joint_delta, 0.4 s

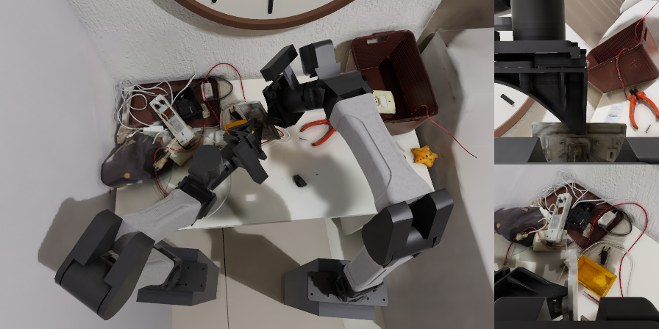R joints 21 102 98 -51 -32 -24, 362 -6 200, 25 66 -71, 85 -50 -17, 13. L joints -28 79 25 54 13 44, 357 33 179, 76 -65 0, -47 -54 -70, 23. Camera -25 31 855, 38 2 -93, 7 -100 1

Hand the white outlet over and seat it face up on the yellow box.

R502500500499497501487 L500500500500499500514
